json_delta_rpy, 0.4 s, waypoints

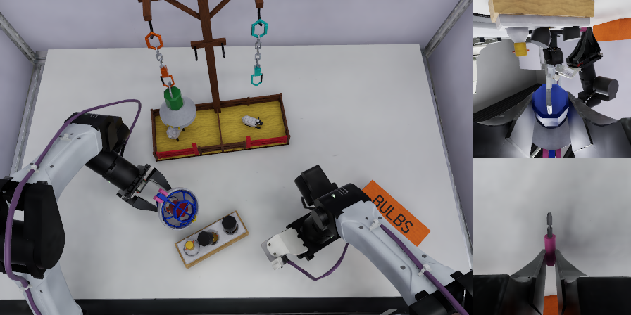R 212 -187 41, -15 25 -96, 86 50 0, 11. L 269 124 127, -40 -71 -58, 85 -53 5, 36. Camera 68 -35 899, 37 2 -93, 0 -100 -2

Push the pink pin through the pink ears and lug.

{"right": {"position": {"x": -20.9, "y": 78.7, "z": 91.5}, "rotation": {"roll": -4.0, "pitch": -3.9, "yaw": -28.7}, "grip": 0.00}, "left": {"position": {"x": -0.1, "y": 0.0, "z": 0.4}, "rotation": {"roll": -0.1, "pitch": 0.2, "yaw": 0.0}, "grip": 0.00}}
